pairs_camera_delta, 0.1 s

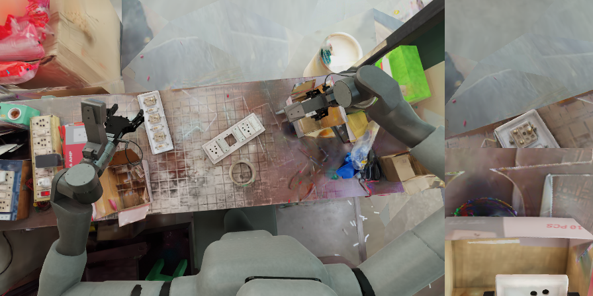R 297 -137 840, -5 2 100, -33 -94 0, 57. L -279 -110 743, 17 -74 66, 98 21 -1, 70. Camera 927, 1 -10 -100

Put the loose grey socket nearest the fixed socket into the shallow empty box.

R: position x=+18 y=-5 z=+27 rotation rx=+0.0 ry=+0.4 rz=+1.2 grip=-12
